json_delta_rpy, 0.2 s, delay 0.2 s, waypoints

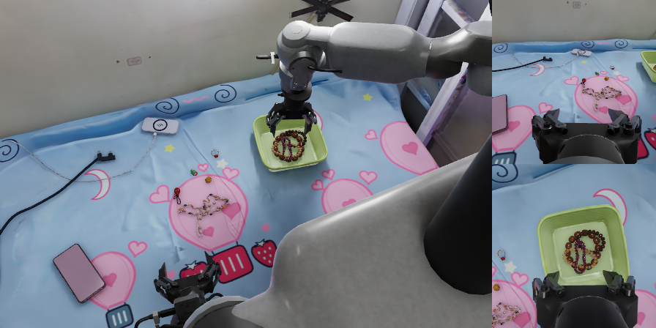R 526 -145 109, 0 0 -100, -34 -94 0, 80. L 302 218 130, 81 -11 -57, -13 -99 1, 89. Camera -52 227 1041, 49 -21 -85, -39 -92 0

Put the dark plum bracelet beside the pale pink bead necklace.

{"right": {"position": {"x": -0.1, "y": -7.6, "z": -36.0}, "rotation": {"roll": -0.4, "pitch": -0.3, "yaw": -0.1}, "grip": 0.16}}
